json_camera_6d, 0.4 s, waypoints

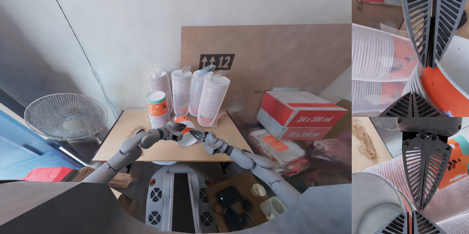R 110 100 696, -75 -35 56, 15 -91 -38, 4. L 64 65 716, 63 -11 77, -16 95 27, 0. Base. Camera 708, -1 -74 -67
{"right": {"position": [0.110, 0.100, 0.696], "rotation": [-0.645, 0.197, -0.739, 0.151, -0.914, -0.376], "gripper": 0.004}, "left": {"position": [0.064, 0.065, 0.716], "rotation": [0.758, 0.295, -0.582, -0.160, 0.949, 0.273], "gripper": 0.000}, "base": [0.000, 0.000, 0.000]}

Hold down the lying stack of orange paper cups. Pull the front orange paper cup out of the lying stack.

{"right": {"position": [0.113, 0.106, 0.690], "rotation": [-0.645, 0.196, -0.739, 0.151, -0.915, -0.374], "gripper": 0.001}, "left": {"position": [0.064, 0.065, 0.716], "rotation": [0.758, 0.295, -0.582, -0.160, 0.949, 0.273], "gripper": 0.000}, "base": [0.000, 0.000, 0.000]}
